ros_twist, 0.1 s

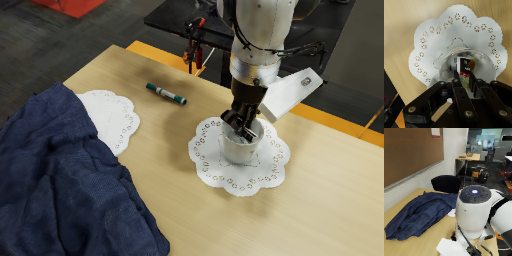R 488 185 87, -3 0 -100, 94 -33 -3, 19. Camera 942 304 619, -57 -31 -76, -48 88 0

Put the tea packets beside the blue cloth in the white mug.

twist: {linear: {x: -0.002, y: 0.000, z: -0.016}, angular: {x: 0.00, y: 0.00, z: 0.00}}
gripper: {position: 0.020}
